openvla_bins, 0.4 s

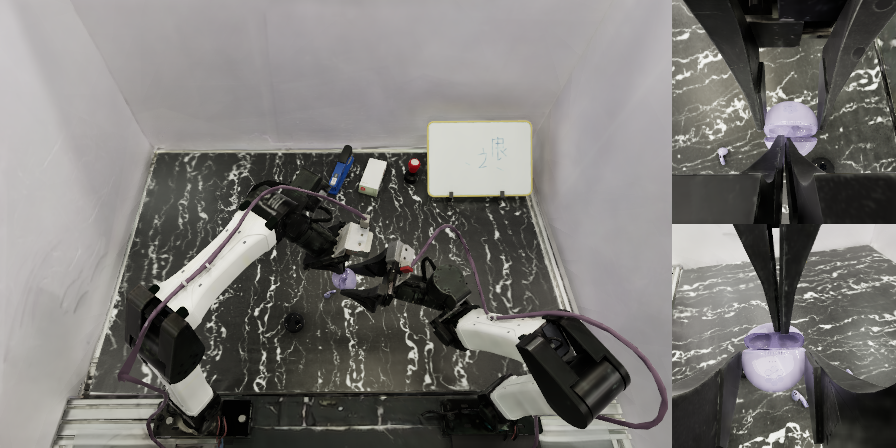R 28 114 858, -96 -26 6, 25 -82 52, 50. L 11 92 842, 69 52 50, -24 82 -51, 0. Camera 975, 0 -54 -84

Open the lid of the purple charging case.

128 129 128 128 128 128 108 123 123 123 128 128 128 0
